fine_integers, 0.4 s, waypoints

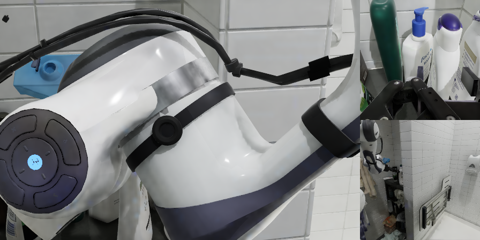R 709 270 172, 83 -40 -40, -43 -90 0, 56. Camera 112 444 459, 85 -37 -37, -40 -92 0
70888,26996,17203,23759,-5376,15606,5630

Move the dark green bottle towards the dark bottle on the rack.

69209,28553,19615,23657,-5943,15231,5637
